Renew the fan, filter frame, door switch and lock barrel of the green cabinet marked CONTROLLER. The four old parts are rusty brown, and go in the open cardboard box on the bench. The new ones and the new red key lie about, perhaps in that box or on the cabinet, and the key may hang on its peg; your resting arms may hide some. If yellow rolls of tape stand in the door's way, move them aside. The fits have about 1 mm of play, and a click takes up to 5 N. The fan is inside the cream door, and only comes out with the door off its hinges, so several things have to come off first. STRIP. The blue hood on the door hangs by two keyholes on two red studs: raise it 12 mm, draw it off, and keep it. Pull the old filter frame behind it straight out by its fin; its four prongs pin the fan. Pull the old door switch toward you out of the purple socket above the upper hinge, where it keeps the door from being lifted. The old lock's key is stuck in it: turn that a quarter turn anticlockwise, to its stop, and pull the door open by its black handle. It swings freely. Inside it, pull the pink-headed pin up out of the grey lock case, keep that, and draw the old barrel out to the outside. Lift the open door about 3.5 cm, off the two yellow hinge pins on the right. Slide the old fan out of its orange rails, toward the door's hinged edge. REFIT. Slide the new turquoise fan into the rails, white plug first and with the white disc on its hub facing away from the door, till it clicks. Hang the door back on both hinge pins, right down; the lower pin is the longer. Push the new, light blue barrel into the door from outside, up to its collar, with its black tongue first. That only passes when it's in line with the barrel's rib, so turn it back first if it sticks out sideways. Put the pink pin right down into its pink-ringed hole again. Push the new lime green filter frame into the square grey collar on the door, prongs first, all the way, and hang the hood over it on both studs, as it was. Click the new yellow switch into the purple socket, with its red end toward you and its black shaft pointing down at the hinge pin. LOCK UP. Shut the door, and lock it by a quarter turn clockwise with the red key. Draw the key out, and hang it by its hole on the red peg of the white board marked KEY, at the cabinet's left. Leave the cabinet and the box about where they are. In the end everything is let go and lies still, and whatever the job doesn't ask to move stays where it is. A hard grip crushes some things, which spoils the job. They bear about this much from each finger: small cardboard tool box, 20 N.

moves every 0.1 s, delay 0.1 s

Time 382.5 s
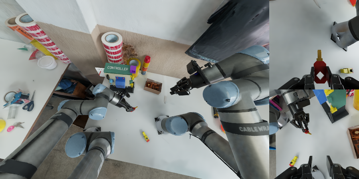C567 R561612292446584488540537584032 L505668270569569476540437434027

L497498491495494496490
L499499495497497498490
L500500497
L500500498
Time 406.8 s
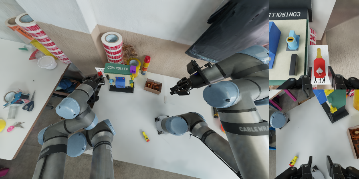C567 R561612292446584488540537584032 L443629323506555583400499508037

L503495485495507506500
L505498486493510508500
L506500487492512509500
L507500488492512508500
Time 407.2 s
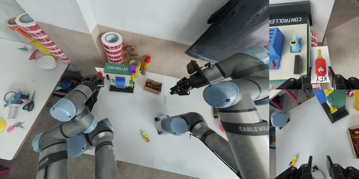C567 R561612292446584488540537584032 L444628320508560580401495514037

L507500488493512507500
L507500489494511506500
L506500490495510506500
L506500491495509505500
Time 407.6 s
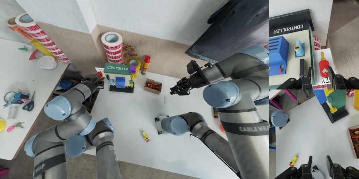C567 R561612292446584488540537584032 L446628317512565575403490524037

L505500492496508505500
L504500493497506504500
L504500494497505503500
L504500494498505502500
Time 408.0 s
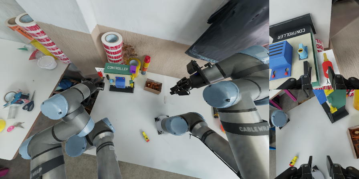C567 R561612292446584488540537584032 L447628315514568572406488530037

L504500495498504502500
L504500495498504502500
L503499495498504502500
L503499496498504502500
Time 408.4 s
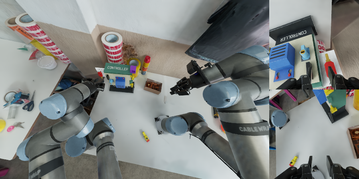C567 R561612292446584488540537584032 L448628314516569570407487534037

L503500496498504502500
L502500496499503501500
L503500496499503501500
L502500496499503501500
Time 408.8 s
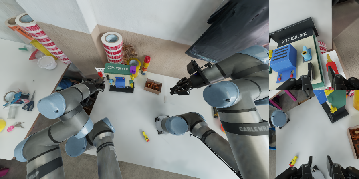C567 R561612292446584488540537584032 L449628313517571569408486537037

L501497497
L501494498
L501495499
L500496500
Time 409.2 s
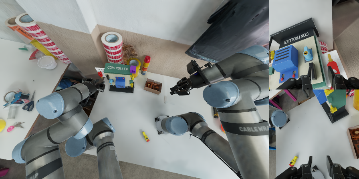C567 R561612292446584488540537584032 L449627312518571568409486539037

L500497500
hold
hold
L502500499500501500500
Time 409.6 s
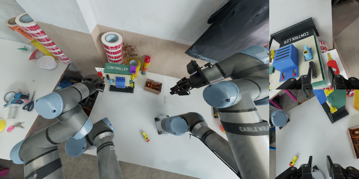C567 R561612292446584488540537584032 L449627312518571568409486539037

L509503498499504501500
L519506496498509502500
L532510493496516504500
L545515489494523506500
L558519484493529508500
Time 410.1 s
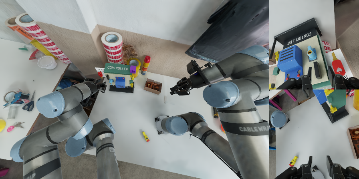C567 R561612292446584488540537584032 L454628311522573565413485547037

L570524478492536510500
L580529470492541511500
L588533461492547513500
L594537451492551515500
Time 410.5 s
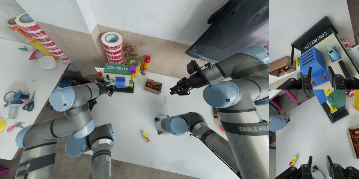C567 R561612292446584488540537584032 L474635305535580548437482576037

L597541440492555516500
L598544429493558517500
L596547418494560518500
L572537434496547514500
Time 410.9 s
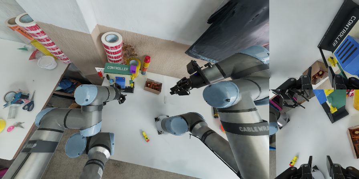C567 R561612292446584488540537584032 L495644292541587527474482595037

L568539427497547514500
L563540420497549514500
L562545408498553515500
L559548398498556516500
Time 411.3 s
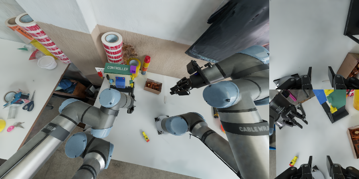C567 R561612292446584488540537584032 L514655271536593505523486596037

L551548394499556515500
L542547394500554515500
L532544400501550513500
L523540408501545512500
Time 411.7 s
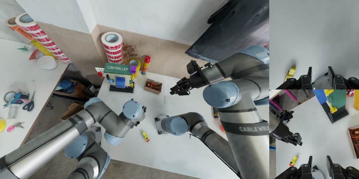C567 R561612292446584488540537584032 L525665250525597492560491580037

L516535420501538510500
L510529435501531508500
L506521453501522506500
L503514470501514503500
